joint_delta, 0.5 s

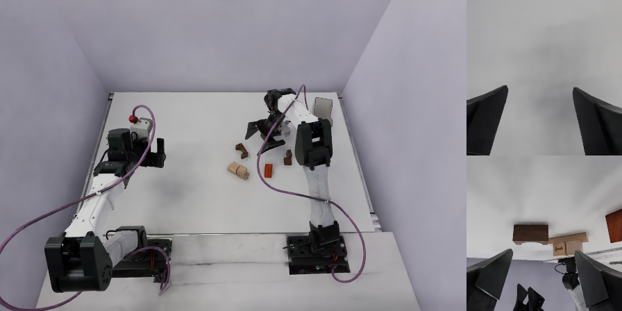R joints 14 140 122 -79 -21 74, 403 -111 59, -20 32 -92, -88 -48 2, 89. L joints 1 60 40 -19 12 6, 306 277 154, 76 -20 -61, -22 -97 5, 91. Camera -177 15 940, 51 -4 -86, -2 -100 3

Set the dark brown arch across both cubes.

R533514524518492551501
